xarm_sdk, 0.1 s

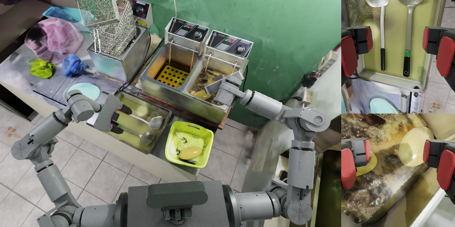R 683 -306 257, 56 -12 -82, 24 -92 30, 106. L 515 270 190, 21 -20 -96, -82 50 -29, 106. Camera -14 12 1239, 47 -2 -88, -7 -100 -2
right.set_servo_cartesian([683.1, -306.1, 257.4, 160.2, -29.0, 24.4])
right.set_gripper_position(850)
left.set_servo_cartesian([514.5, 269.9, 190.1, -163.4, -3.0, -122.6])
left.set_gripper_position(849)

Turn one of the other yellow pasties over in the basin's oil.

right.set_servo_cartesian([682.2, -306.9, 268.9, 160.4, -28.5, 24.0])
left.set_servo_cartesian([514.7, 269.8, 190.0, -163.4, -3.0, -122.6])
left.set_gripper_position(850)
